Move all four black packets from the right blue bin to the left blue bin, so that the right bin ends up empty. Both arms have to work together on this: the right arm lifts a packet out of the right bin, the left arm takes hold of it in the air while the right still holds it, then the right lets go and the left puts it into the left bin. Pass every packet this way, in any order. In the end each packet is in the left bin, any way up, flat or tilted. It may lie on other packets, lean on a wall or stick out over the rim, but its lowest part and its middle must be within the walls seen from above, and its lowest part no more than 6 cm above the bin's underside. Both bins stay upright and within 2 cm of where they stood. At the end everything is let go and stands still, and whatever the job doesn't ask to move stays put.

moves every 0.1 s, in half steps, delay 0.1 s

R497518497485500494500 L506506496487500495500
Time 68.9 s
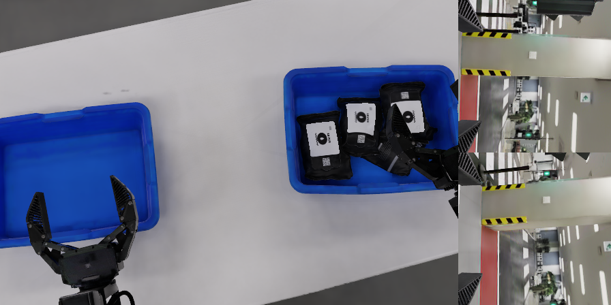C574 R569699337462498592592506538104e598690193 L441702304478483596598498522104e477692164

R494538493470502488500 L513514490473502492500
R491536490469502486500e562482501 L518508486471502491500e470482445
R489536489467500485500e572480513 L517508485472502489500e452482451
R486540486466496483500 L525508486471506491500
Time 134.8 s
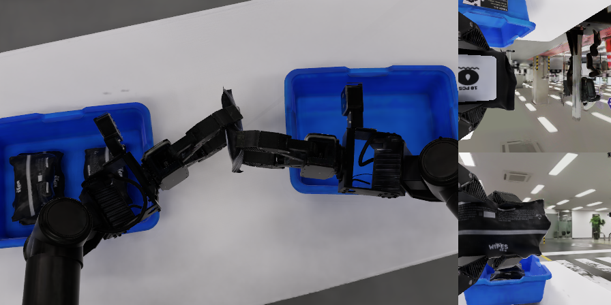C574 R498716315401500512500600500071e604680248 L504716328583498556499400499064e445681222

R522500498503506493521 L479504488499500514500
R545506500507514483508 L457506477495500528500
R563506499510516480500 L437504475495500535500
R566506496510516480500 L438506478497500535500
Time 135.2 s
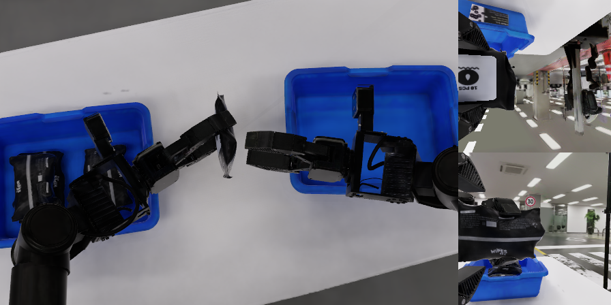C574 R504715314402508518509600504092e611680242 L497719325582515556517401503064e440681218

R565502497510516480500 L434510487497500535500
R565500497509516478500 L433516489494500536500
R565498499509516478500 L432514493496500537500
R566494500511516478500 L433508495497502535500
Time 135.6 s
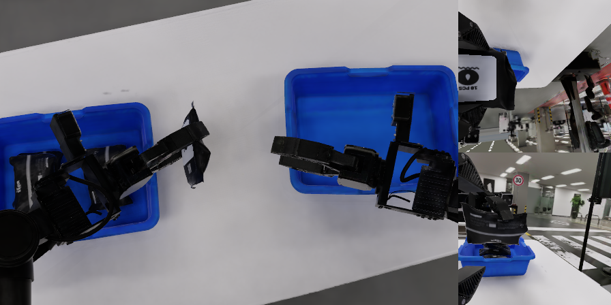C574 R516714314407520530524597509092e623678232 L484723323574539555543410506064e433679213

R566496500511518478500 L436512494496502537500
R564496501511518478500 L433512495496500537500
R563496499509516478500 L436514494496500537500
R564494501509516478500 L433514495496502537500
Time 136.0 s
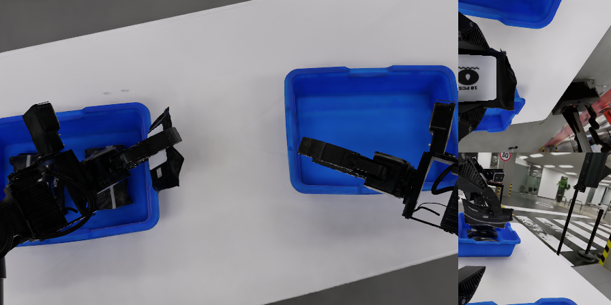C574 R528712314415531543539591512092e632673223 L470728321560560553566426510064e428675213

R559496502508514479500e527480459 L435512496496502537500
R551498501507512483500e519484462 L433514495494502538500
R535498503504508489500 L436516494494502536500
R521502502503506493500 L435514496495502535500
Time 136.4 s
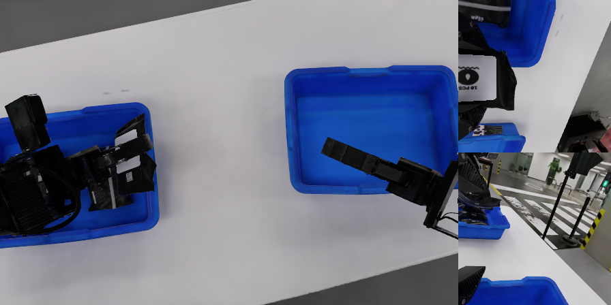C574 R537711314422537550550586513092e636670216 L456732320541577549584447512064e424672214

R518502505502504494500 L436518492495502535500
R516502502501504496500 L438520495496500533500
R518500505502504494500 L448526495495500535500
R516500504502504494500 L457530494494502536500
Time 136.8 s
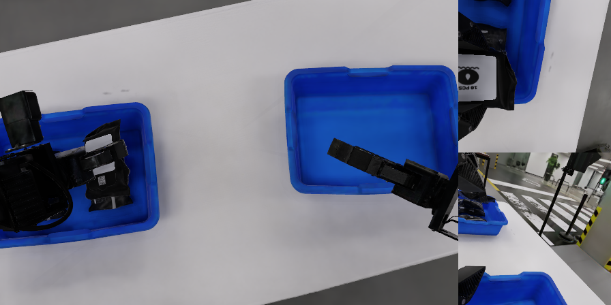C574 R539711314424539552552584513092e637668215 L442737319520587546595471514064e423670215

R517500507502504494500 L480534496494504536500
R518502505502506494500 L494538498495502535500
R516500504502504494500 L506540500498502523500
R512500502 L507540498498502512500
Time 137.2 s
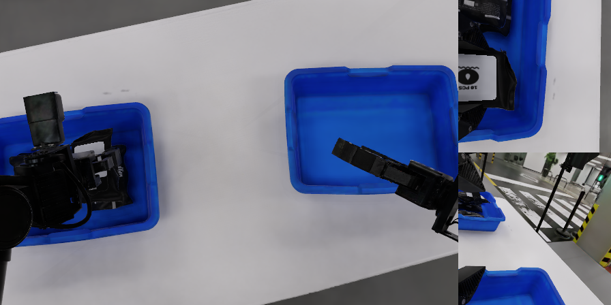C574 R541711314426540554554583513092e638667213 L439744319499590543599495514064e426672217

R513502505501504496500 L503538497497500507500
R511502504 L505530498497500507500
R507502503 L505516498
R507500505 L503514499
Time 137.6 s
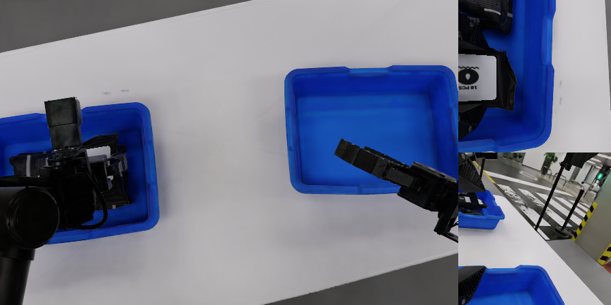C574 R542711314427540555555582513092e639667213 L439750319494591542599500514064e428673218

R506500507 L498514499
R506502507 L501516498
R507502505 L503514499
R505500504 L503516497
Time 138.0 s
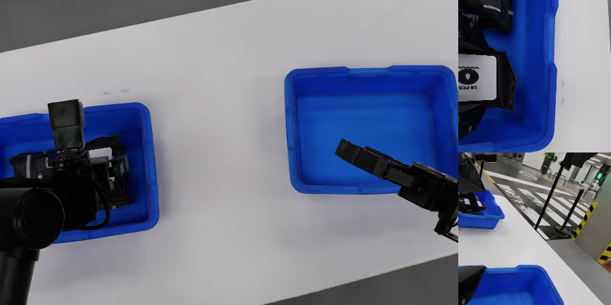C574 R542711314427541555555582513092e639667213 L439753319494591542599501514064e429673218

R503502503 L503514499
L503514497
L501508498
L503504499
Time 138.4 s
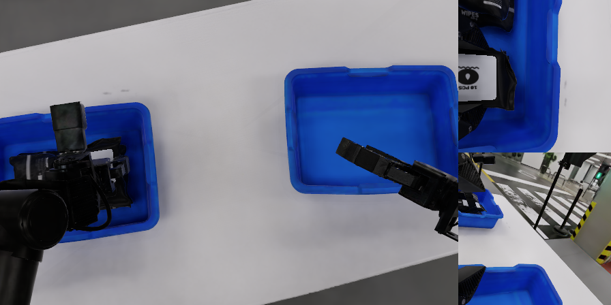C574 R542711315427541555556582513092e639667213 L439755319494591542599501514064e429674218

hold
hold
hold
L501502498501500498520
L501500498501500498520
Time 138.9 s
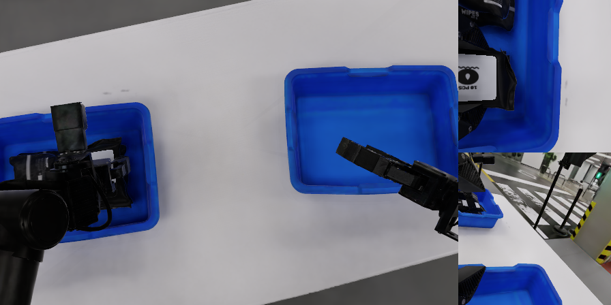C574 R542711315427541555556582513092e639667213 L440755319494591542599500514072e429674218

L497478497500500500516
L496452499500500500506
L493426491504500500500
L488410482510500502500
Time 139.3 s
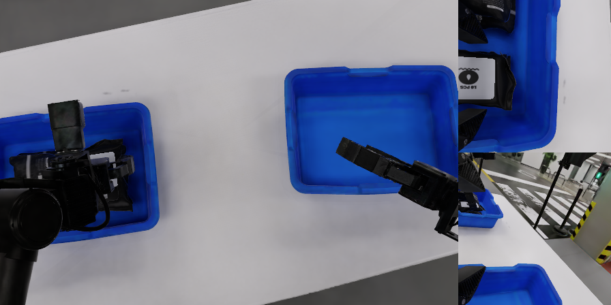C574 R542711315427541555556582513092e639667213 L439747318494590542599500514083e427673215

L478414462518500503520
L475422448523502502520
L470430435522502504516
L472430435522502504506
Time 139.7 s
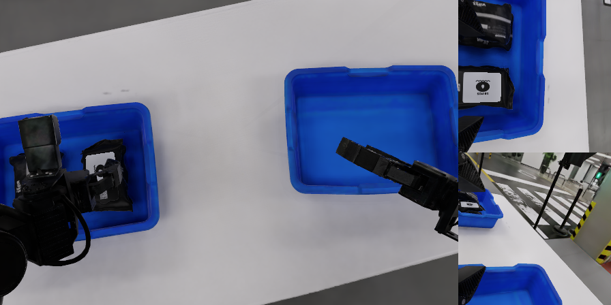C574 R542711315427541555556582513092e639667213 L434729309492583555599500513103e419671200

L479446444518502503500
L486460454514500501500
L493482474506500500500
L498496489
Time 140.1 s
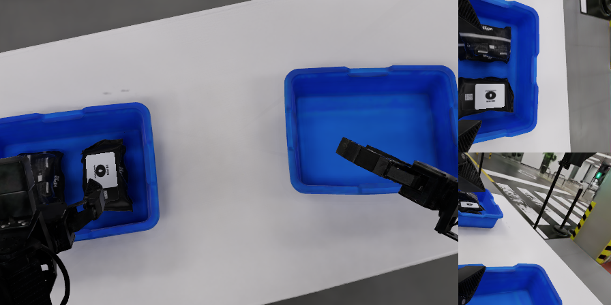C574 R542711315427541555556582513092e639667213 L431720301491577564599500513104e413667185

hold
hold
hold
hold
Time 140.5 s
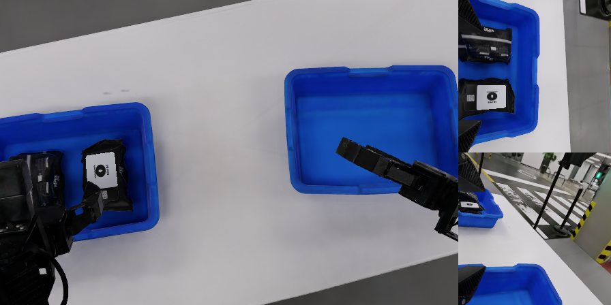C574 R542711315427541555556582513092e639667213 L431720301491577564599500513104e413666184

hold
hold
hold
hold
